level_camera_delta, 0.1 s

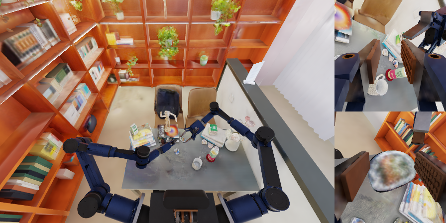R 115 890 499, -76 36 -54, -64 -53 56, 52. L 32 867 468, 56 49 67, 72 -69 -9, 25. Camera 1256, -1 75 66, 100 2 0

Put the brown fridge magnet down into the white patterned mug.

R500500500500500500497 L509489476491504485499
